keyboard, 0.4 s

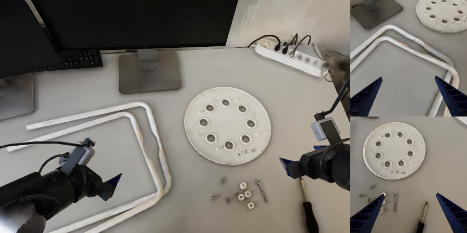R 332 642 219, -19 82 54, 95 1 33, 103. L -197 694 204, 42 68 60, 82 0 -58, 103. Camera 838, 0 89 46, 100 0 0

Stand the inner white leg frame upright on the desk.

L> d49 f39 s2 k6 e22 j13
